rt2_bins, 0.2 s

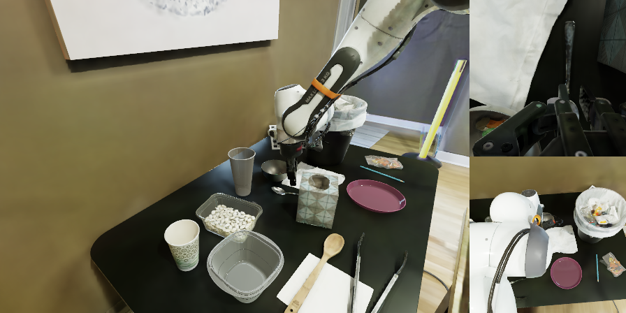R 582 -64 62, -12 -6 -99, -47 88 0, 19. Camera 214 600 562, 63 -62 -47, -72 -70 -4

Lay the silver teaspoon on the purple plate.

0 128 128 128 128 128 128 197
